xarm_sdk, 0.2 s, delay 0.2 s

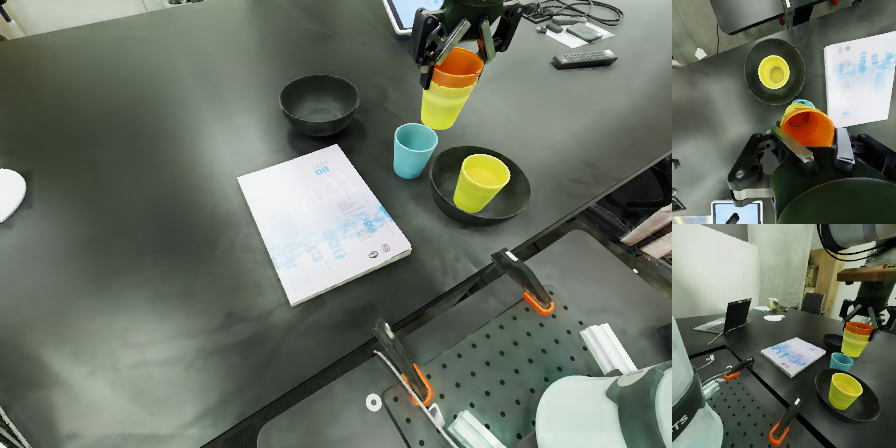R 459 -112 198, 0 -2 -100, 23 97 -2, 77. Camera 132 261 473, 50 -29 -82, -47 -88 2
arm.set_servo_cartesian([459.2, -111.9, 198.1, -179.1, 0.3, 166.5])
arm.set_gripper_position(736)

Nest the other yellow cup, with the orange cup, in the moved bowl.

arm.set_servo_cartesian([362.0, -147.9, 194.4, -180.1, -0.4, 157.0])
arm.set_gripper_position(349)
